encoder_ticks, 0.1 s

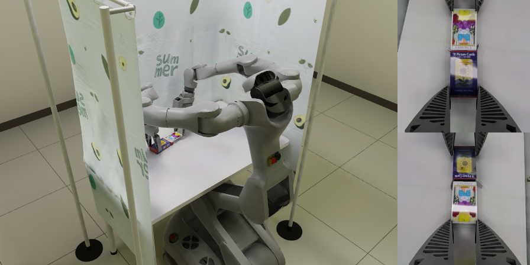R joints 17 -24 -108 -60 35 -16 63, 587 -41 26, -5 32 -94, 98 18 1, 51. L joints -16 40 100 -88 -28 52 -58, 554 155 30, 2 -14 -99, -98 -17 0, 61. Camera -849 1014 1237, 64 -53 -56, -64 -77 0
2239,1778,815,1369,2441,1863,2766,51,1866,2508,3182,1044,1724,2641,1392,61

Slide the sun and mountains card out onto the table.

2244,1763,812,1343,2442,1857,2759,49,1866,2508,3182,1044,1724,2641,1392,59
